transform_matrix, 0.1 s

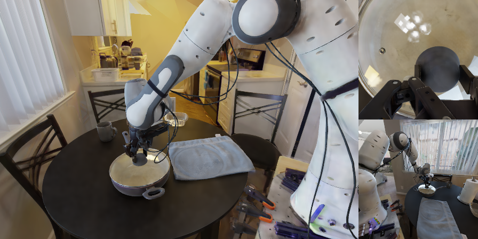R 643 130 118, 6 0 -100, 11 99 1, 54. Camera 131 569 598, 52 -75 -41, -82 -57 0
matrix: -0.992 0.109 0.058 0.643 0.109 0.994 0.004 0.130 -0.057 0.011 -0.998 0.118; gripper: 0.054

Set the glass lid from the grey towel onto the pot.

matrix: -0.993 0.109 0.047 0.641 0.109 0.994 0.002 0.130 -0.046 0.007 -0.999 0.116; gripper: 0.088
